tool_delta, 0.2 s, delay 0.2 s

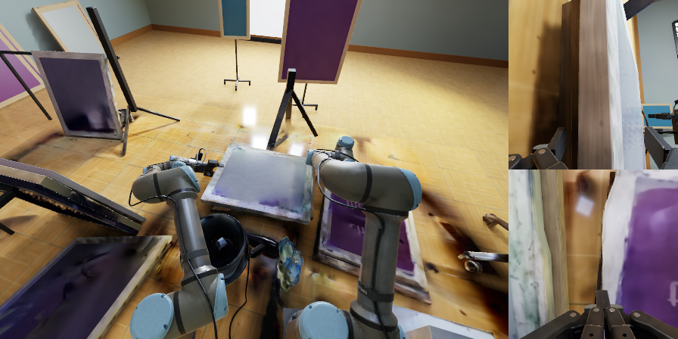R 452 955 818, 0 100 1, 97 0 -23, 0. L -187 1014 972, 92 35 15, 37 -93 -9, 87. Camera 1099, 1 72 70, 100 -2 0

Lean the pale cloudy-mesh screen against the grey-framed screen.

R500500500500500500501 L500500505500500500501
